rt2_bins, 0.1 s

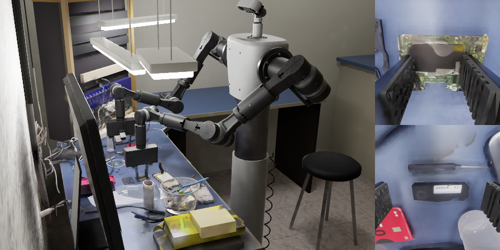R 587 -286 43, 0 0 -100, 100 -1 0, 74. L 562 27 16, 1 -1 -100, -100 -5 -1, 36. Camera 942 1680 875, -32 -88 -34, -94 34 0

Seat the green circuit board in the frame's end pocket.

0 128 128 128 128 128 128 20 128 124 128 128 128 128 140
